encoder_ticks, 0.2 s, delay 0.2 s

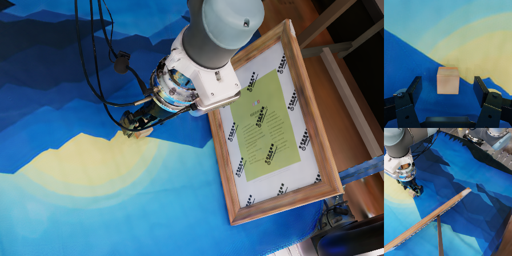R joints -15 -74 99 -113 -90 -19, 567 -35 30, 0 0 -100, 12 -99 0, 70. Camera 797 -377 758, -23 51 -83, 39 83 40
1880,1201,3179,764,1020,1826,70

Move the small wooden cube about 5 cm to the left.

1880,1172,3105,869,1020,1826,84
